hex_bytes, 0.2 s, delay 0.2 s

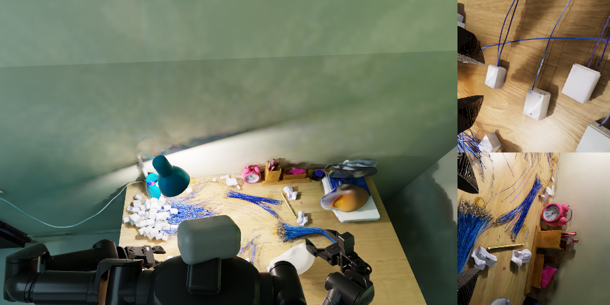R 401 1167 371, -33 58 74, 92 2 39, 92. L -256 1339 306, 46 87 18, -38 1 92, 40. Camera 1388, 2 83 56, 100 -3 0

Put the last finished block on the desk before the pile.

8008008008008008000007D283E80273E8366608D9
